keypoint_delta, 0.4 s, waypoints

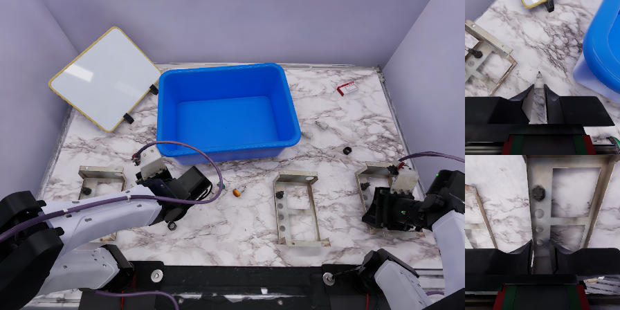R 388 682 171, -15 89 43, 99 17 0, 37. L -213 675 270, -54 47 70, 81 6 58, 22. Camera 715, 1 89 47, 100 -1 0

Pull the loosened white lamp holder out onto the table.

R501503497537509497464496498 L503529506474475496511479522
